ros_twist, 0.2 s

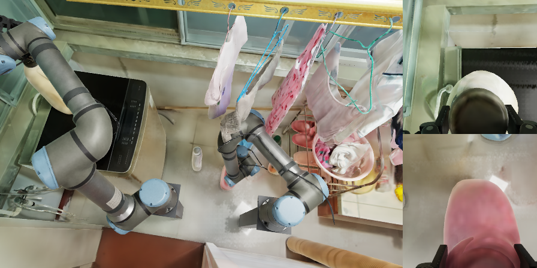R 363 -116 344, 0 0 -100, -7 -100 0, 73. L 433 854 1276, 33 11 -94, 5 -99 -10, 61. Camera -128 62 2103, 37 5 -93, 14 -99 0

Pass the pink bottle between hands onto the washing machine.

right_twist: {linear: {x: 0.000, y: 0.000, z: 0.000}, angular: {x: 0.00, y: 0.00, z: 0.00}}
right_gripper: {position: 0.033}
left_twist: {linear: {x: 0.000, y: 0.000, z: 0.000}, angular: {x: 0.00, y: 0.00, z: 0.00}}
left_gripper: {position: 0.021}
